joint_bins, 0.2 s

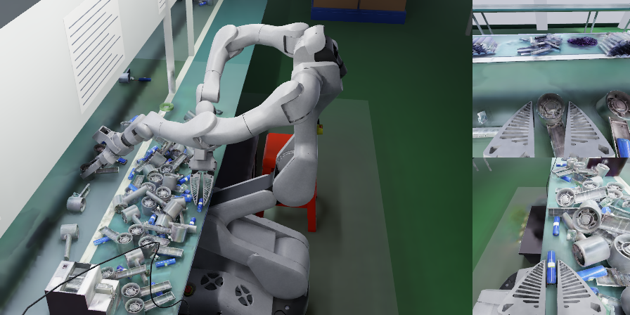R joints 0 -30 -114 -113 70 -29 5, 96 168 21, -2 62 -79, 100 3 0, 21. L joints 22 11 74 -47 -84 25 34, 566 52 38, 75 -4 -66, -7 -100 -1, 70. Base. Camera -228 1625 1234, 11 -82 -56, -99 -13 0

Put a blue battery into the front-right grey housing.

128 129 128 129 128 128 128 44 128 127 128 128 128 128 128 152 128 128 128
